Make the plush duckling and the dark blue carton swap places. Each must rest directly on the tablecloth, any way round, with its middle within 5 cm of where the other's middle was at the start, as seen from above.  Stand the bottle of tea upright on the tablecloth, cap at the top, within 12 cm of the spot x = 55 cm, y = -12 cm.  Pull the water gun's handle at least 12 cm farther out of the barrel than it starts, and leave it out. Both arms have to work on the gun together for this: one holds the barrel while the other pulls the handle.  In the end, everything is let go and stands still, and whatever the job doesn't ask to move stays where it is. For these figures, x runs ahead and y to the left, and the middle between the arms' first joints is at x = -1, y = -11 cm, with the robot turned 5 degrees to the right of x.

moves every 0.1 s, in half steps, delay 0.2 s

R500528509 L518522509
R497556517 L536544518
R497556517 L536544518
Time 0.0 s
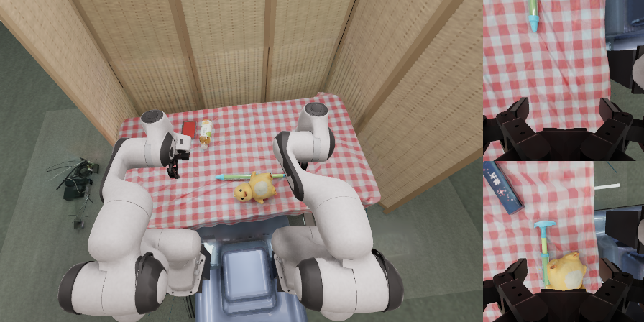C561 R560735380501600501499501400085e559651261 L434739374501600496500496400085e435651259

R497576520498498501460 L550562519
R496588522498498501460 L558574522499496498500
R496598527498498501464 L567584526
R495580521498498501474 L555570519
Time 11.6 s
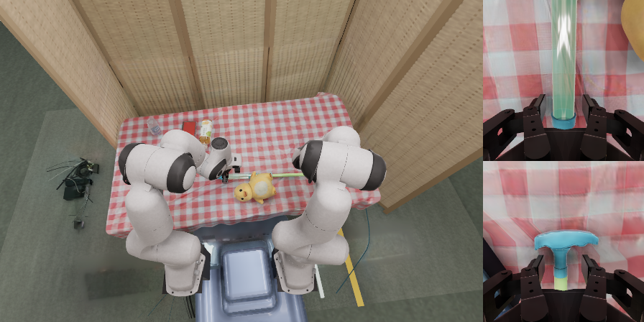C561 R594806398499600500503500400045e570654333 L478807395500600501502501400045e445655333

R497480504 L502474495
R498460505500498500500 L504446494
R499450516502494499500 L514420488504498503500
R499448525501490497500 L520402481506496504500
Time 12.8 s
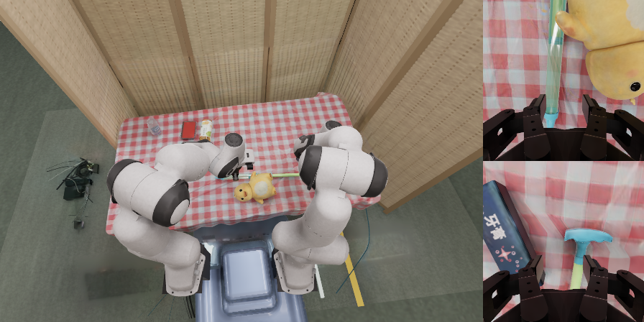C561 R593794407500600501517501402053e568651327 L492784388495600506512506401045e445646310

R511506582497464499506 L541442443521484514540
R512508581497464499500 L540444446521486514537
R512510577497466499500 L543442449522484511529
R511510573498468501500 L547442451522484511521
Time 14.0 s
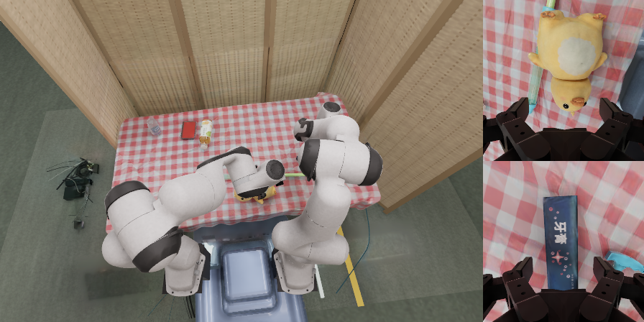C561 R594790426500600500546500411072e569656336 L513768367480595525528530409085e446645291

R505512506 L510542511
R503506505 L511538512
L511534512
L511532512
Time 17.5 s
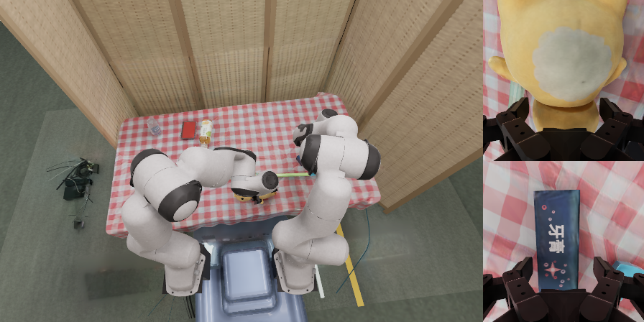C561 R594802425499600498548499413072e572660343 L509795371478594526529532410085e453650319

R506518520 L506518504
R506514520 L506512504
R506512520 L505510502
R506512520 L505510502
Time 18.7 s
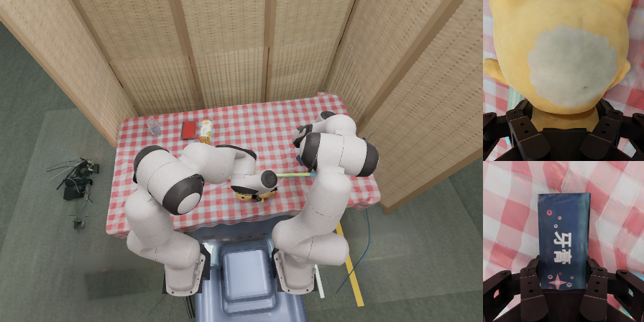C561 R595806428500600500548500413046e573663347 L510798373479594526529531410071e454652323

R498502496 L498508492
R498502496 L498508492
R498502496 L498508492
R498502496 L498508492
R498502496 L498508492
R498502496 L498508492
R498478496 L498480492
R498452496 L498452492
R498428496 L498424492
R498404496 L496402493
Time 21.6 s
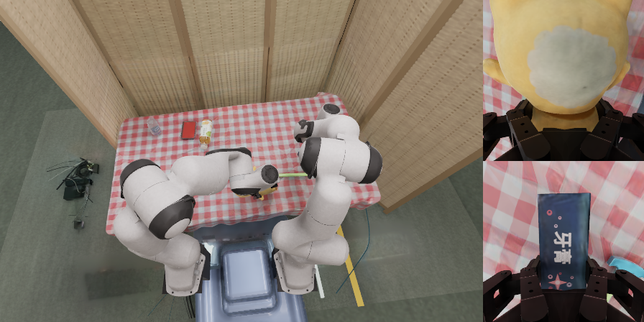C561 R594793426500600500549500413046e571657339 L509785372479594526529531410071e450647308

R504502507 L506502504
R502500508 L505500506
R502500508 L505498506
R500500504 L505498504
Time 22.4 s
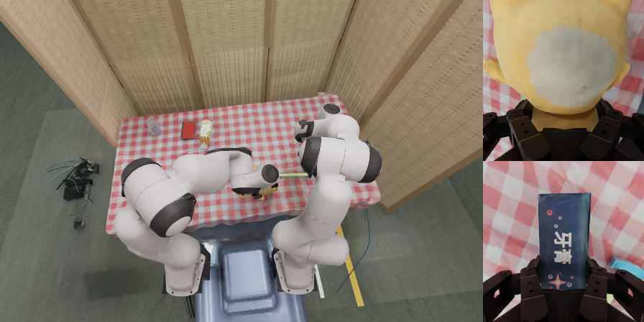C561 R595794427500600500548500412045e571658339 L510785372479595525529531409071e450647309

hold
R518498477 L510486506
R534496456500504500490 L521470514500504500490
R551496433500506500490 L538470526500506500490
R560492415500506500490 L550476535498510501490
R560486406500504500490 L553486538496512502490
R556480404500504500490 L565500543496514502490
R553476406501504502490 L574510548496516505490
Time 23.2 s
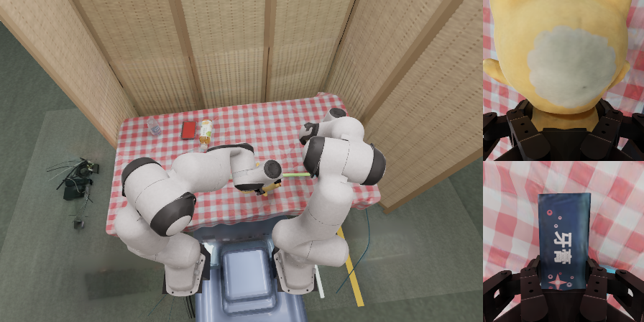C561 R602796421500600499544499410045e573657338 L514781377482595527528531409071e451647310

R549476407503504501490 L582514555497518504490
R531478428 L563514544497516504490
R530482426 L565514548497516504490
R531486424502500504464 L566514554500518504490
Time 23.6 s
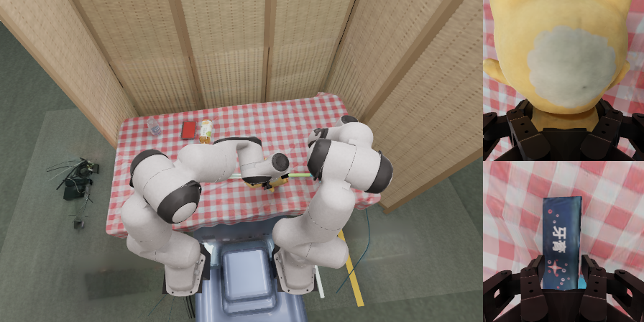C561 R612794410501600499540499408041e575654332 L524781383484595526523529407071e453650319

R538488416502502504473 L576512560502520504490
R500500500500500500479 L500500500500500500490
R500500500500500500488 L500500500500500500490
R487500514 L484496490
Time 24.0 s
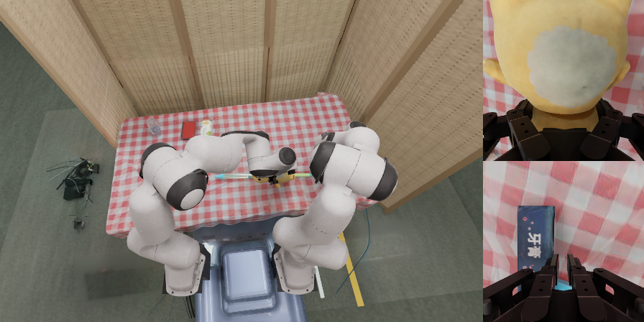C561 R619794402501600499537499407007e575652328 L533783390487596526518528406071e456654327

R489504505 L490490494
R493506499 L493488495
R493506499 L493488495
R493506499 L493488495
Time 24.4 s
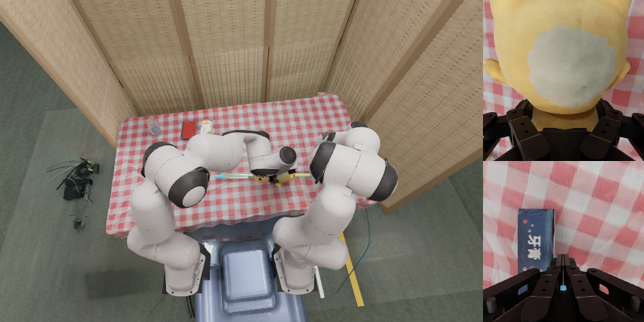C561 R619793403501600500538499407001e575652328 L532784390486596525518527406071e457655328

R486506507497502504540 L492490493
R481504516497502508540 L492492493
R476504523497504511540 L494494492
R473502530496504513540 L496496493
R473502530494502514540 L500500496
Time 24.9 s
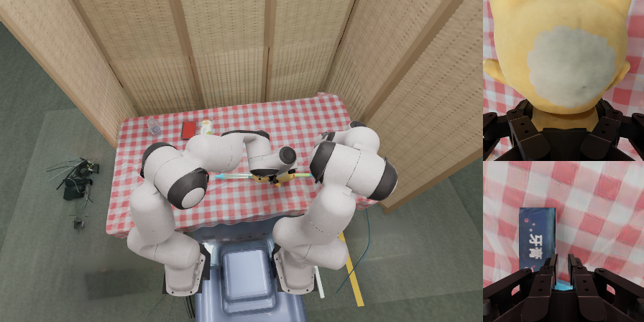C561 R618793404500600499537499407019e575653329 L532783390486596526518528406071e456655327

R473502530494502514540 L503502496
R473506527494502514531 L505502497
R475512526494502514522 L506502499
R478528518495500512514 L506502499
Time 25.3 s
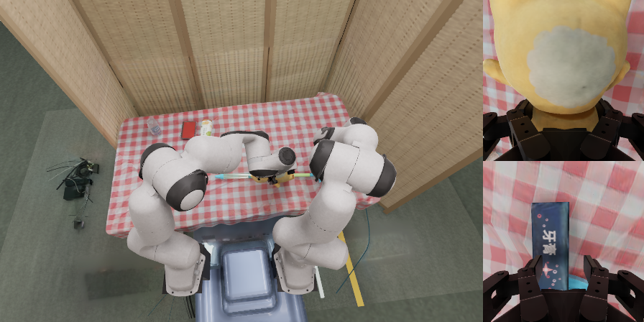C561 R615794408495600498535500406054e576654331 L531782389486595527518529406071e456654326

R480542513496500509505 L504502500
R482552505496498506500 L504502500
R486558503496498506500
R491552505
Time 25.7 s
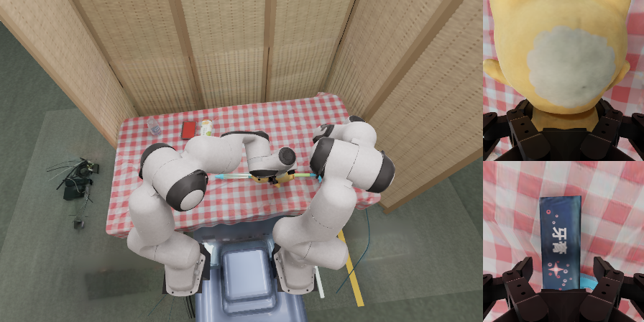C561 R612797410491600496533499406072e577656335 L531782389486595526518529406071e456654326

R492542506
R495526507
R496512509
R497502508
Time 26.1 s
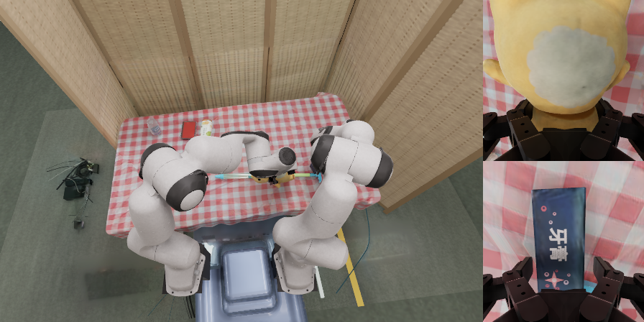C561 R611805410490599494533498406072e579660339 L531782389486595526518529406071e456654326

R497498508
R496498506
R496498505
R496498502503496501460
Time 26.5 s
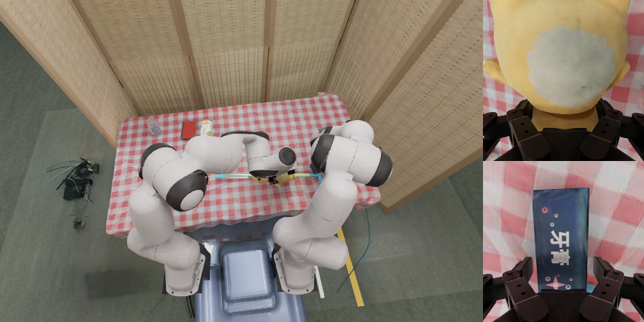C561 R611806410490599494533498406072e580660340 L531782389486595526518529406071e456654326

R498500501503496501460
R500500500503498501460
R499500498500498500460
R498500496500500500460
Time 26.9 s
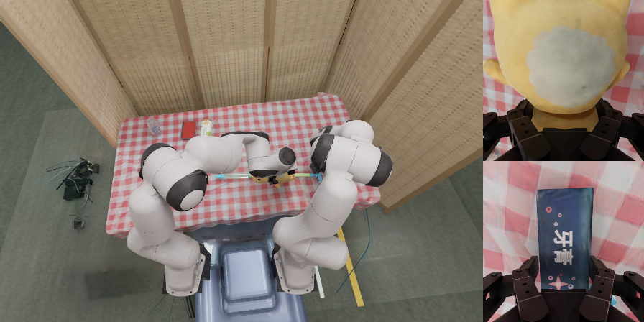C561 R611805411489599495534499406054e579660340 L531783389486595526518528406070e456654326

R498502496500500500460
R500502496500500500460
R500502496500500500460
R500502496
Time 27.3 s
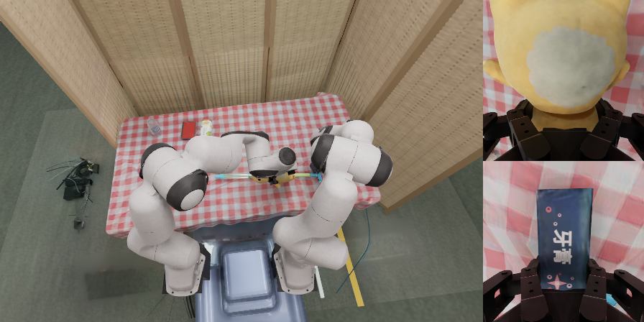C561 R611805411489599496534500406045e579660340 L532783389486596526518528406070e456654326

R498502496
R498502496
R500502496
R500476496502500495490
R500448496503500487490
R500424496504500482490
R501400497507502478490
R500412496504504482490
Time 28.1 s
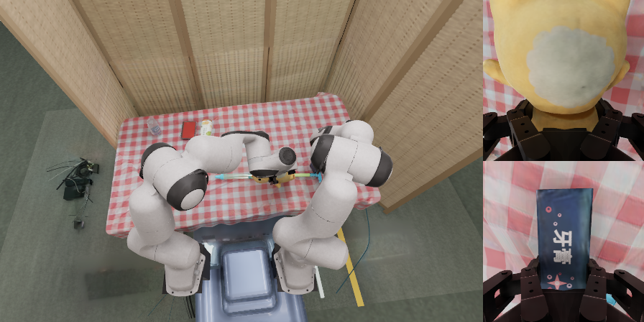C561 R611804411491600496535500406045e579659339 L532783389486596526518528406070e456654326

R501432493504504487490
R502456490501506493490
R505474488499506494490
R507480492499506494490
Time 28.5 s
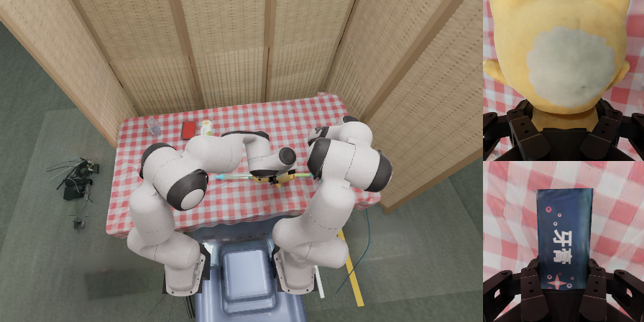C561 R610795412497600500537501407045e575655334 L532783389486596526518528406070e456654326

R506482495499506494490
R504480498500504496490
R500482500
R499488498
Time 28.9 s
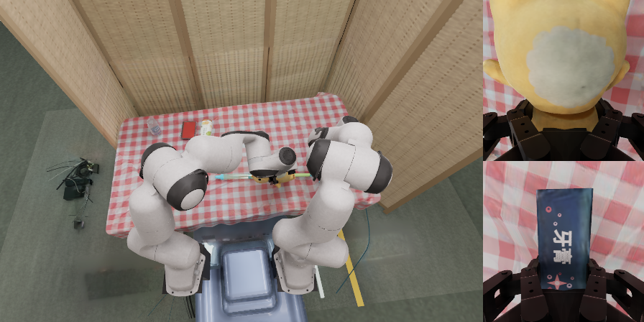C561 R611794411499600499535500407045e574654333 L532783389486596526518528406070e456654326

R498494496
R500500496
R501504497
R501504497
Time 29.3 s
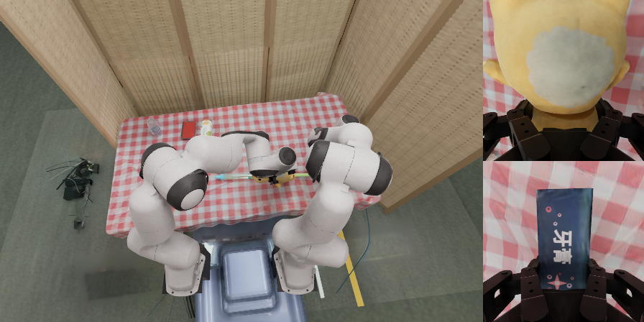C561 R611792411500600500535500406045e573653331 L532783389486596526518528406070e456654326

hold
hold
hold
hold
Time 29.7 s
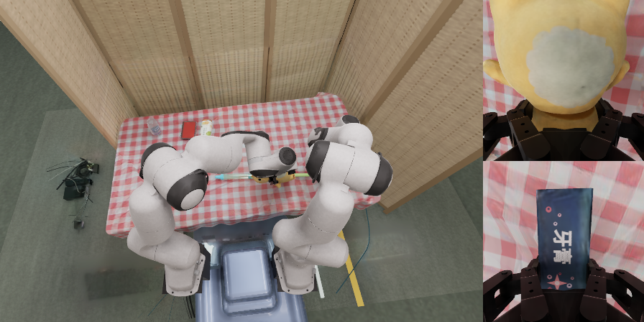C561 R611792410500600499534500406045e573653331 L532783389486596526518528406070e456654327

R502502504
R509502482505500502490 L520500517500504500490
R516502460510500502490 L541500533500510500490
R524500436514500502490 L564502550500514500490
R526496419520500503490 L579504563501518502490
R525492413521498502490 L584510567501520502490
R524488411523498502490 L586512571501522502490
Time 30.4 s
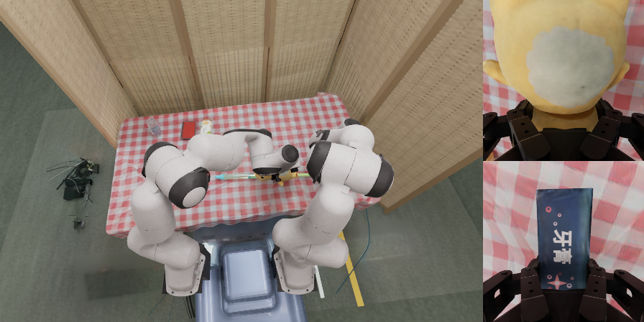C561 R612794406499600501534501406045e574652329 L537781392488596527516528406070e458656329

R522486412523498502490 L587514573501522502490
R520486416522498500490 L585512573501522502490
R518486426521496498490 L587512574502522504490
R515486436519496497490 L588510576502522504490
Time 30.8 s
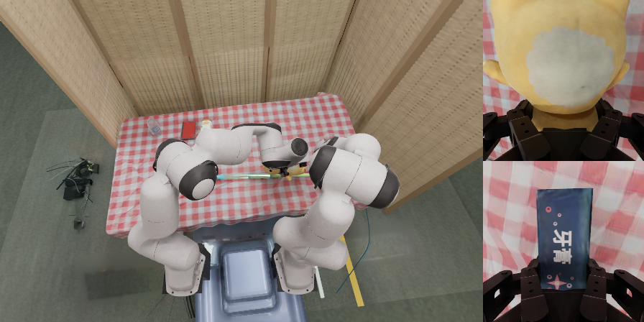C561 R617794394497599510533510406045e573650322 L548782400490596528509529405070e463662336

R513488446516496496490 L587510574504522503490
R509488464512498496490 L590508575504522503490
R505490479509498495490 L590508575504522503490
R504490491507498496490 L588508576504522503490
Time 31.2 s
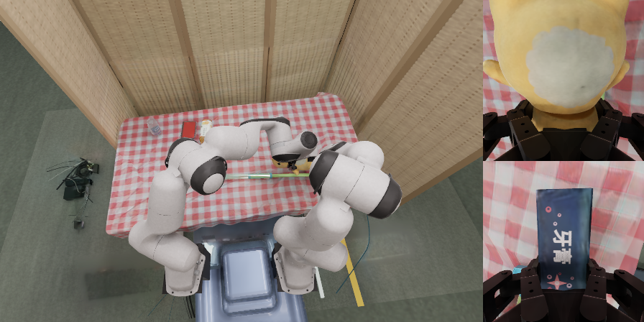C561 R619793384495599516533517407045e572648317 L559782409492595529501529404070e469671343

R503492496506498495490 L589508578504522503490
R504494498506498495490 L590508580504522503490
R505494497504498495490 L582508573504520503490
R504496495 L575516567505520502490
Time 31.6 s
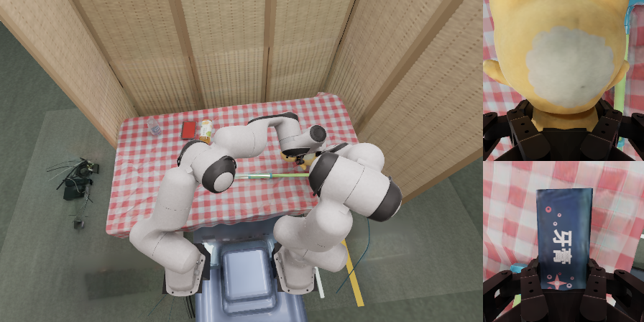C561 R619793383495598518533518407045e572647315 L571782417495595530493529405070e475680347

R504496495 L570522563505518502490
R503496496 L558534556505516502490
L547540548504512503490
L536540540504510503490
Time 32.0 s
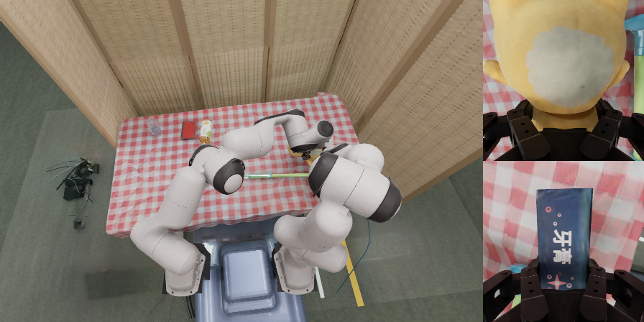C561 R619792382497598519534519408045e571647314 L580784424497595531486530406070e482691349

L525536532504508503490
L516530528504508500490
L512522523505506502490
L508516520505506502490
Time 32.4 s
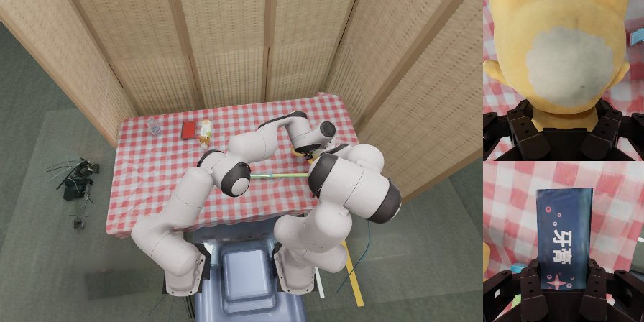C561 R619792382497598520534519408045e571647314 L585791427497595530484529406070e486700350

L510512520506506499490
L509512518506508499490
L509512518506508499490
L509508518506508499490
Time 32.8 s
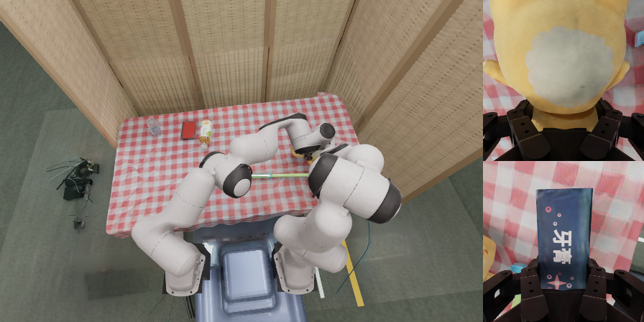C561 R619792382497598520534519408045e571647314 L585794428496595530484529406070e487703351

L512504519506508499490
L514500518505508497490
L514496518505508497490
L511496517505508497490
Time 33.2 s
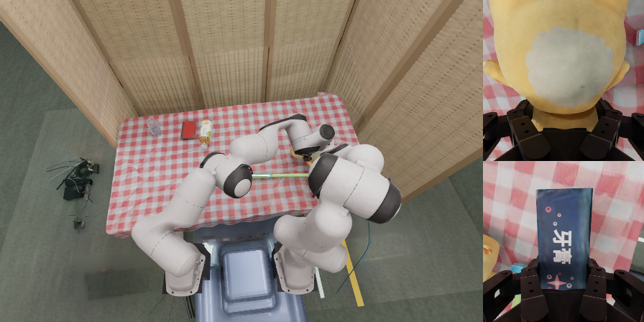C561 R619792382497598520534519408045e571647314 L584796428495595530483529406070e488704351

L511496517505508497490
L510498515505506497490
L507500510
L505500504
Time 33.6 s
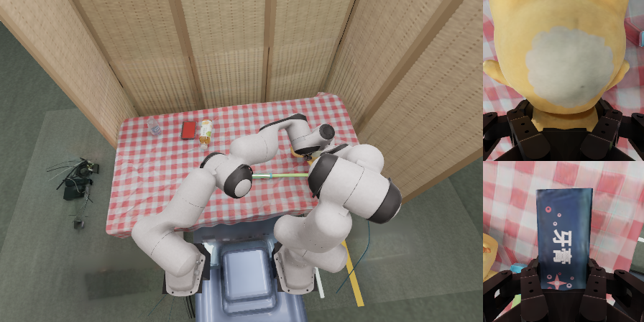C561 R619792382497598520534519408045e571647314 L585796429497595531482530406070e488705351

hold
hold
hold
hold
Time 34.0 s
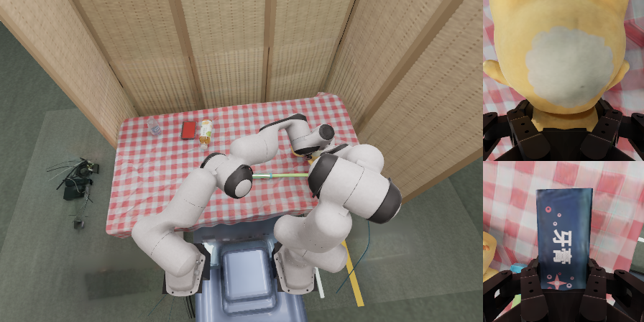C561 R619792382497598520534519408045e571647314 L586796430498594533481532407070e488705351

hold
L497506499
L497510499
L499510498
L499510498
L499506498500500500515
L499502498500498500515
L500500500500498500515
L500500500500498500510
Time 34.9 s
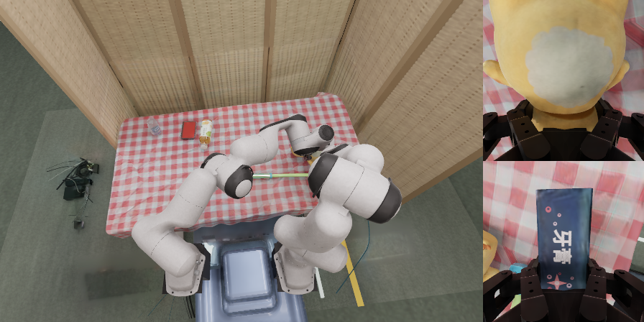C561 R619792382497598519534519408045e571647314 L586797430498594533480532407073e488706351

hold
L499504498
L498504496
L498504496
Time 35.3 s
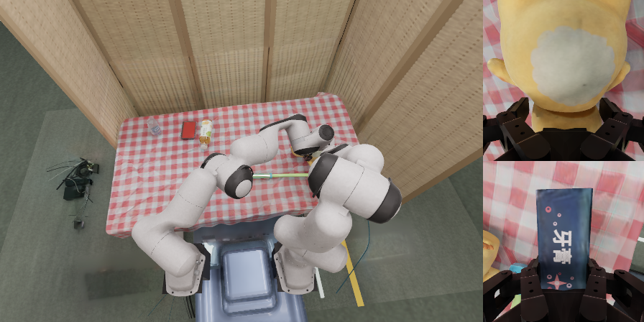C561 R619792382497598519534519408045e571647314 L586797430498594533480532407085e488706351

hold
hold
hold
hold
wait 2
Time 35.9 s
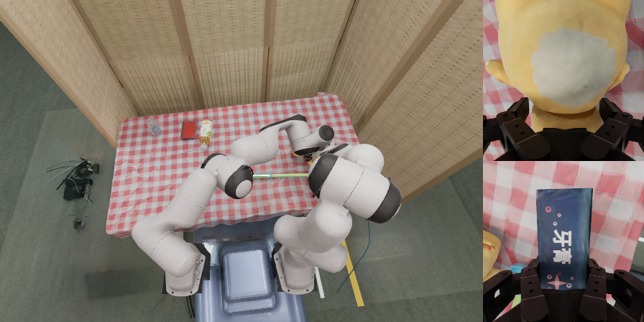C561 R619792382497598520534519408045e571647314 L586797430498594533481532407085e488706351

L499472489
L497444481
R487486502 L487424475499504503500
R477470503 L474410471497508504500
R446470505497500499490 L449420470496512506500
